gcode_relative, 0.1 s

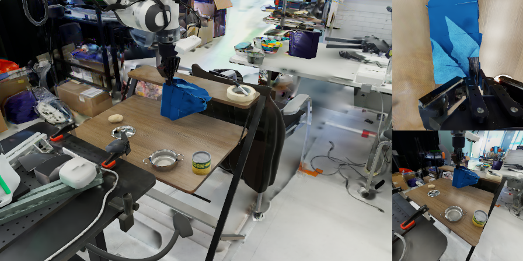R 687 -38 198, 1 2 -100, -98 -17 -2, 8. Camera -174 -803 705, 68 50 -54, 59 -81 0

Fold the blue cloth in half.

G91 G1 X0.0 Y0.0 Z0.0 A0.0 B0.0 C0.0 S0.0
